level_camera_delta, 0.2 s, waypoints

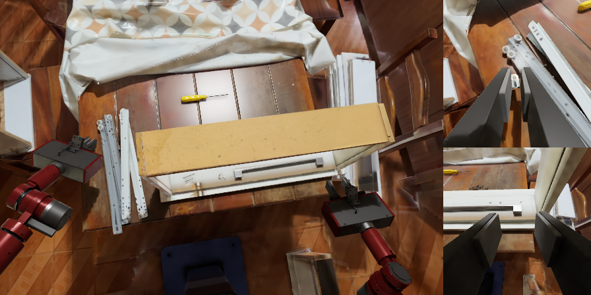R 392 871 129, -15 59 79, 98 0 18, 38. L -323 928 253, 24 72 65, 95 -4 -31, 10. Camera 984, 7 96 26, 100 -7 0

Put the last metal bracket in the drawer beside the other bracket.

R500500500500500500499 L500500500500500500490
